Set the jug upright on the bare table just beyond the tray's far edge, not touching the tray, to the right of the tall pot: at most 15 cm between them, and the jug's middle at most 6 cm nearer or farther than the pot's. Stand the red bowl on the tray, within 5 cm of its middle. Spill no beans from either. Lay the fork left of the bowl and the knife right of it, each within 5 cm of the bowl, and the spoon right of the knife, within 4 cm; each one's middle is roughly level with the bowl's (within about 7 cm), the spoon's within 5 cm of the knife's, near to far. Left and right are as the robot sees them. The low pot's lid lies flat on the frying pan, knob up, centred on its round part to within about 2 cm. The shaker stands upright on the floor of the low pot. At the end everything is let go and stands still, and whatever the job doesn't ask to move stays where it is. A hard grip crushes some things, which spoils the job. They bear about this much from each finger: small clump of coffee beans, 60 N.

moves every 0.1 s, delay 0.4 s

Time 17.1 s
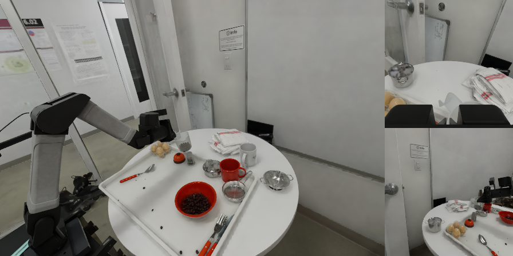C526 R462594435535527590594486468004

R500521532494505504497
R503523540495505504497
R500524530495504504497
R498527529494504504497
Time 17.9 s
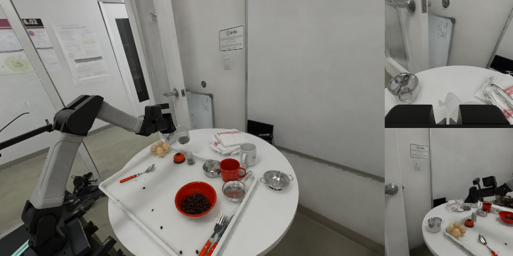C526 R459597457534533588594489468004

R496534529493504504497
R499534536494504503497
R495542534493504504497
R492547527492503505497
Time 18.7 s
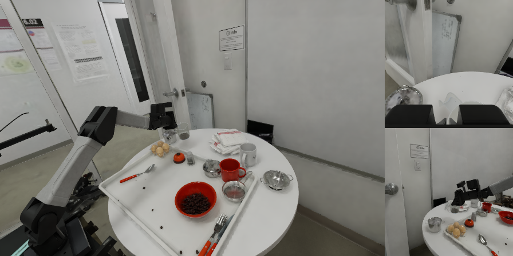C526 R457604481533534588594491468004

R499536499494504502497
R499533499495504502497
R499531500496503501497
R498529500497503501497
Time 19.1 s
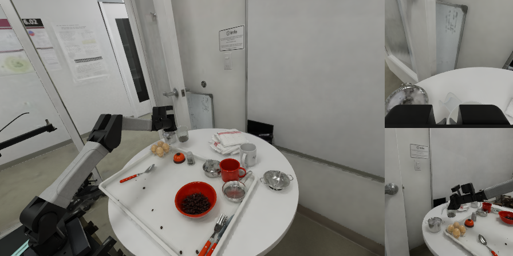C526 R456612485532539587595493469004

R498528501497503501497
R499527501498503500497
R499525501498503500497
R499522501498503500497
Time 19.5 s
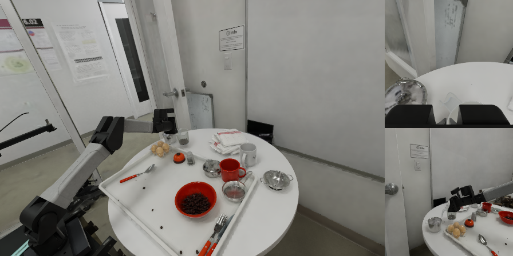C526 R456616485532541586595493468004

R499519502
R499517502
R499517502
R499517502
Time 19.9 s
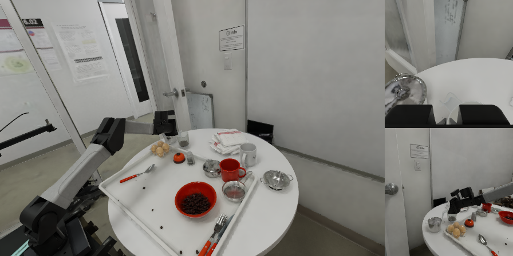C526 R456619484532542585595493468004

R499517502
R498515502
R499510501
hold
R502500499
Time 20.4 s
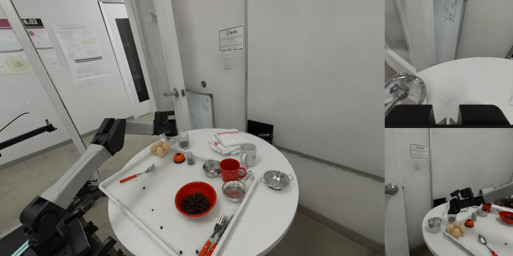C526 R456621485533542584594493467004

R503500499
R502500499
R502500499
R502500499
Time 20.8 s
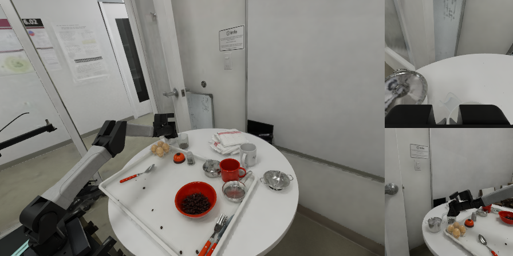C526 R455624485534543584594493466004

hold
hold
R501500500500499500521
R500500500500499500521
R499500500500499500518
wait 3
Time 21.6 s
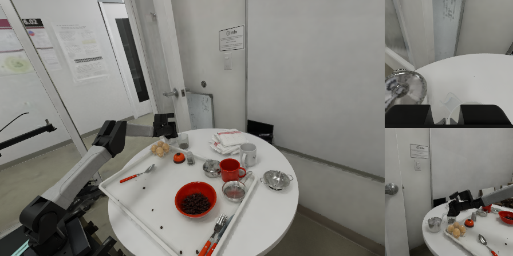C526 R455624485534543584594493466026

hold
R501486503502500499500
R502472505504500498500
R503455507507500497500
R504438509509500496500
R508436502504504500500
R512434494499509504500
R517438480495512507500
R521448465492514508500
R523461455490514509500
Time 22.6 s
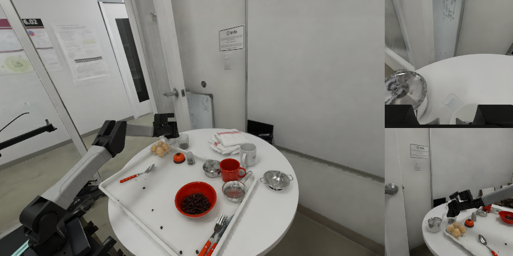C526 R455622485534543584594493466024

R524476448489513509505
R521490445488511509505
R517498443487509509500
R508497457490507507500
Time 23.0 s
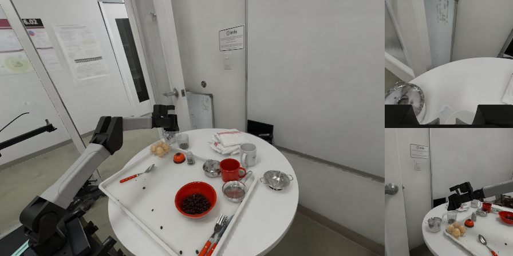C526 R459609482538547580591497458024

R507491460493506505500
R509484459495505504500
R513480454495505504500
R510475468498503502500
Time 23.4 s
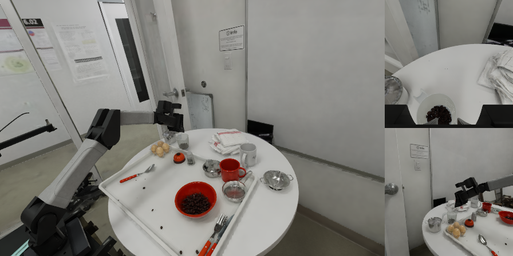C526 R468611467542558570587498450029

R513476465498504502500
R512481461497503503500
R510486456495503505500
R507485466496501504500
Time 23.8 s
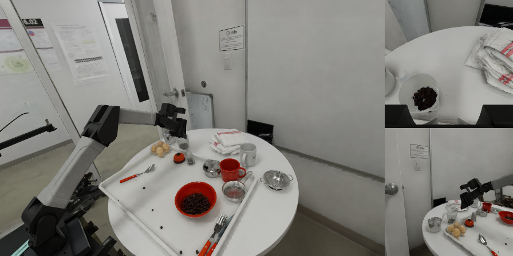C526 R471613456543564564584498445029

R508486465496501504506
R506487462496501504506
R507489456495501505500
R503487465496500504500
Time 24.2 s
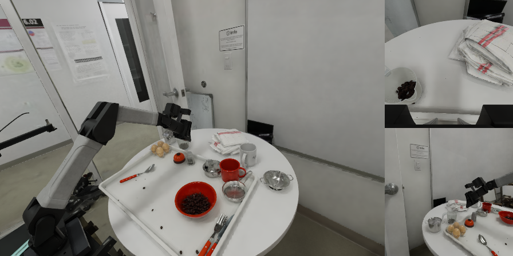C526 R478613445545567559580499440029

R506487464495500504500
R506488462495500505500
R507490457494501505500
R502489465495500505500
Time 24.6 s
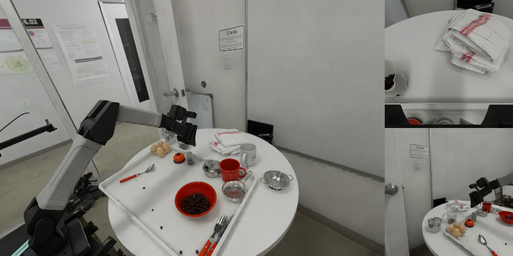C526 R483615435545571555577499437035

R504490462495501505500
R504490462495500505500
R504491461495500505500
R502490466495500505500
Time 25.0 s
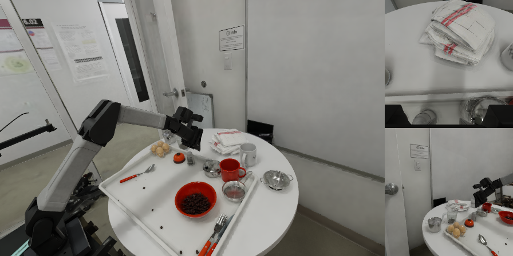C526 R489616425545574550575499434035

R500490469496500505500
R498489475497499504500
R496488479497498504500
R495488483497498504500
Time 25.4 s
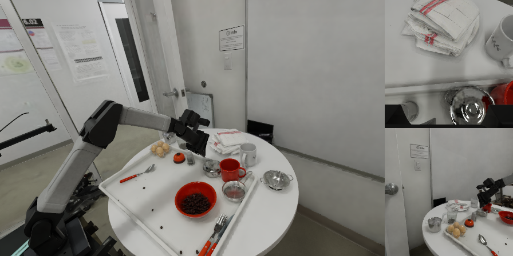C526 R494618415544578545572499431035

R494488485498498503500
R495487486498498503500
R496487487499498502500
R496487487499499503500
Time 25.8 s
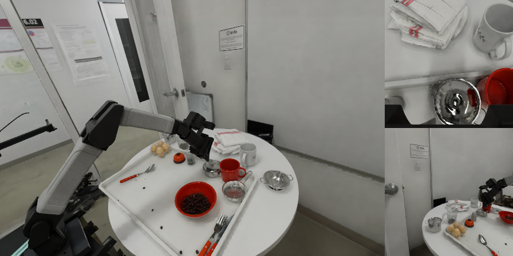C526 R496620409543580542571498429035

R497488487499499503500
R495488489498499503500
R494487492499498502500
R494486496499498502500
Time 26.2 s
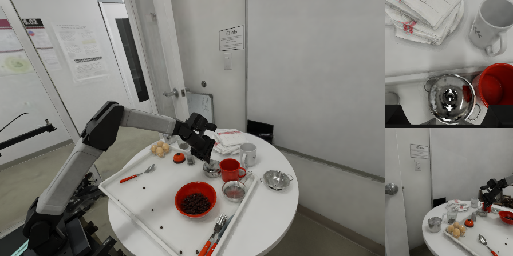C526 R497620406543581540570498429035

R494486497
R494486497
R495485498
R496485499
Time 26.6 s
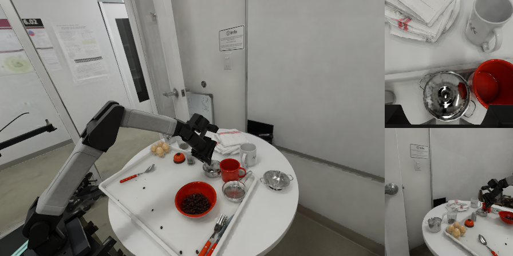C526 R498621404542582539570498428035

R499484500
R502484501
R503487502502499498500
R503494501
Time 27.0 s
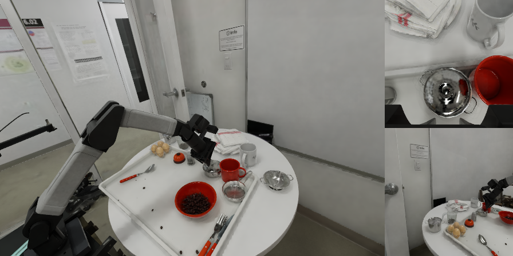C526 R496621403539584538571499429035

hold
R500504499
R500505499
R499505500
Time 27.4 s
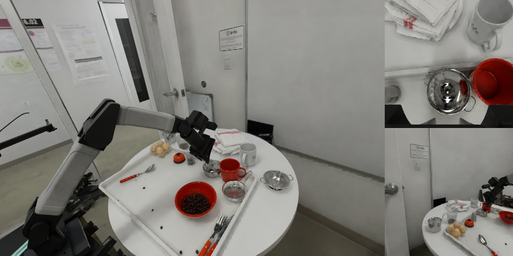C526 R496616403540582540572499430035

R499504500
R499504500
R499504500
R499504500
R499504500
R499504500
R499504500
R499504500
R499504500
R499504500
R499504500
R505507506
R511510513500501499500
R520515520
R522520521500501499500
R515522516
R505527509497501503500
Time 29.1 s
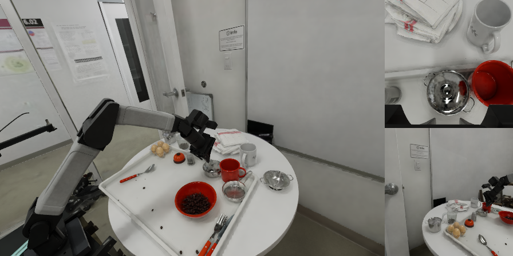C526 R498616404541581541571499430035

R500527506497501504500
R498526505497501504500
R495525503497501504500
R494523502497501504500
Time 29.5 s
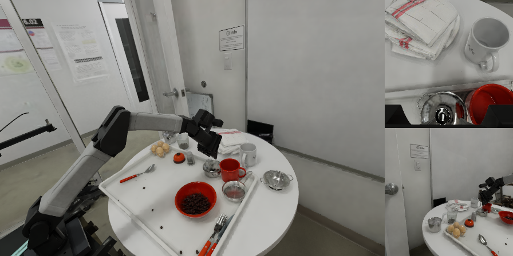C526 R507619411545578544571498430035

R493519502497501504500
R493518501497501504500
R492518500497501504500
R490519499496501504500
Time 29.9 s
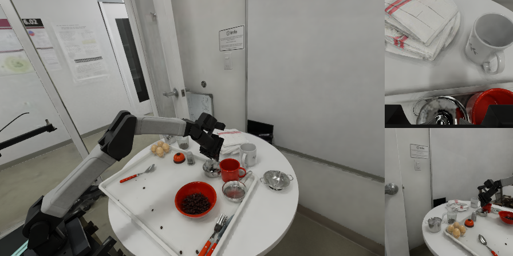C526 R508623411544579543571498430035

R489520498496501505500
R489520498496501505500
R490520498496501504500
R490520498496501504500
